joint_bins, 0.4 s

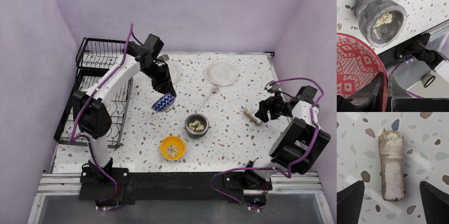R joints -34 84 53 -39 -44 -61, 300 -383 99, 59 44 -68, 60 -80 0, 63. L joints -29 105 105 -68 31 -42, 288 24 230, 2 -61 -80, 12 -79 60, 6. Camera -195 32 942, 49 1 -87, 4 -100 1

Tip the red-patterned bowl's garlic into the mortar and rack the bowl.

128 128 128 128 128 128 182 141 109 110 134 101 159 0
